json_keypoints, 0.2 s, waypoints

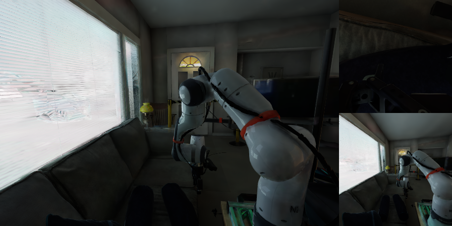R 229 -468 361, 0 0 -100, -25 97 0, 88. Camera 235 463 991, 16 -97 -16, -99 -16 -3
{"arm": {"points": [228.8, -468.2, 481.0, 242.6, -520.2, 360.9, 215.8, -415.4, 361.2]}}

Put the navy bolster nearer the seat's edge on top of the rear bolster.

{"arm": {"points": [219.2, -469.3, 440.6, 234.7, -521.5, 320.8, 207.7, -416.7, 320.5]}}
